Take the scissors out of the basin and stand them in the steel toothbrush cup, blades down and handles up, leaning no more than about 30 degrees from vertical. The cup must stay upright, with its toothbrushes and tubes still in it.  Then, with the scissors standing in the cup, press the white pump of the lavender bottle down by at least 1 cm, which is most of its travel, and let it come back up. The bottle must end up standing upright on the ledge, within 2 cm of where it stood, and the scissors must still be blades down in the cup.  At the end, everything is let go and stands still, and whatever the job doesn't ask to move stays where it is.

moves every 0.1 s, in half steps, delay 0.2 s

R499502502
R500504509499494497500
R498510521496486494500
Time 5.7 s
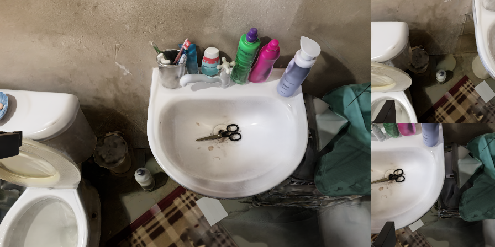C567 R575593283500588547600501497088 L429595286502589545600501494087

R497518534495478491500
R494524544494472490500
R494530553493464488500
R490538562492458485500
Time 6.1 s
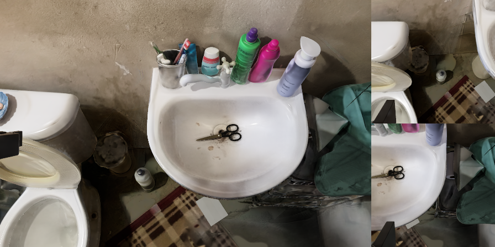C567 R575596287499590545600498506088 L429595286502589545600501494087

R486546569491452482500
R481556575491448482500
R478564581489444481500
R473576582489440481500
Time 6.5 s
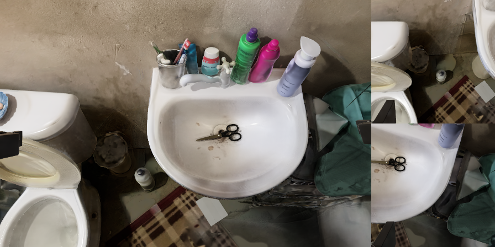C567 R573603298497592539594489533088 L429595286502589545600501494087

R467586584489436481500
R462596582491432482500
R458604580490430484500
R453614577488430483500
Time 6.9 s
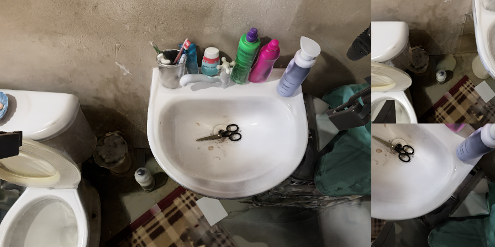C567 R568618313494595531572483567088 L429595286502589545600501494087

R447620572488430483500
R443628566490428484500
R441634556491428487500
R440638549490428488500
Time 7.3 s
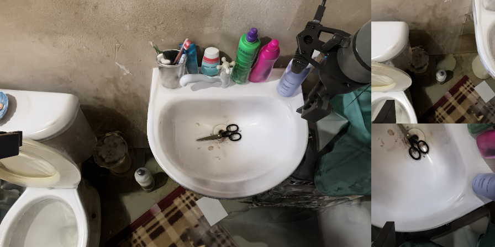C567 R559639327493598521533483593088 L429595286502589545600501494087

R438638539491430491500
R440636531491434491500
R443634521490438493500
R446628514492440494500
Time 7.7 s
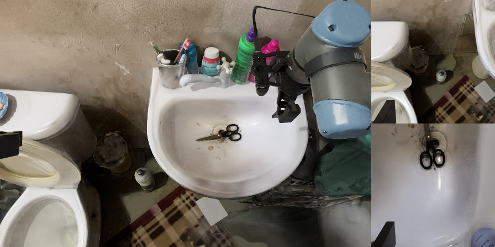C567 R548664335492599511488488599088 L429595286502589545600501494087

R449622508491444496500
R454612504493450496500
R460600500493456496500
R467586495496462498500
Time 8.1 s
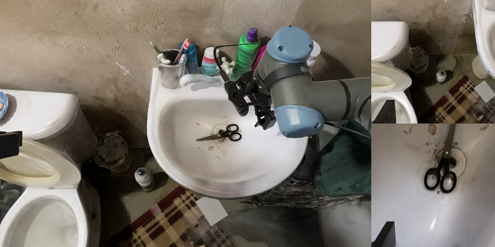C567 R538688337494600503452494588088 L429595286502589545600501494087

R471568495496470498500
R480550495496478498500
R488532496498488499500
R494514499
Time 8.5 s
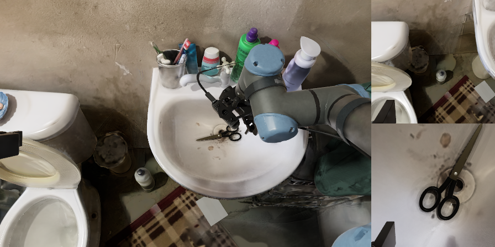C567 R532702337495600498434498575088 L429595286502589545600501494087

R497504501
hold
hold
hold
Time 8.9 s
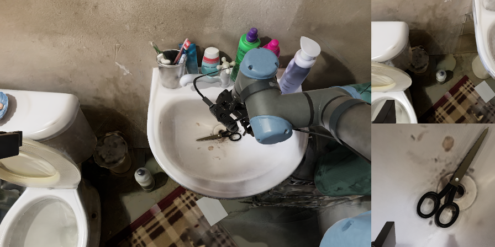C567 R531705337495600498431498572088 L429595286502589545600501494087

R501542503
R505620503
R509650500
R509598495
R504528497
hold
